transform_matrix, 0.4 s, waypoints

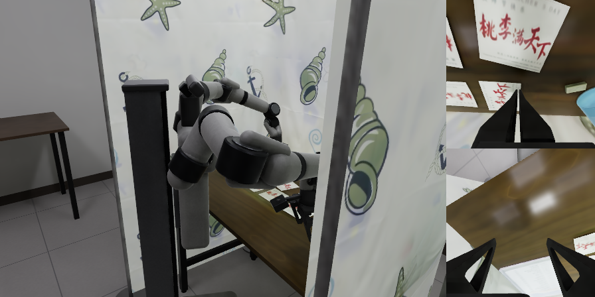R 342 -214 80, -2 -1 -100, 2 100 -1, 89. L 459 399 37, 8 -1 -100, -38 92 -4, 3. Base. Camera -24 -947 616, 15 93 -34, 99 -16 0
right matrix: -1.000 0.021 -0.015 0.342 0.022 1.000 -0.015 -0.214 0.015 -0.015 -1.000 0.080; gripper: 0.089
left matrix: -0.920 -0.384 0.078 0.459 -0.386 0.922 -0.012 0.399 -0.067 -0.041 -0.997 0.037; gripper: 0.003
base: 0.000 0.000 0.000

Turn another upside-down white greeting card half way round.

right matrix: -1.000 0.022 -0.015 0.342 0.022 1.000 -0.016 -0.214 0.015 -0.017 -1.000 0.079
left matrix: -0.974 -0.215 0.070 0.455 -0.217 0.976 -0.027 0.411 -0.063 -0.042 -0.997 0.032; gripper: 0.002
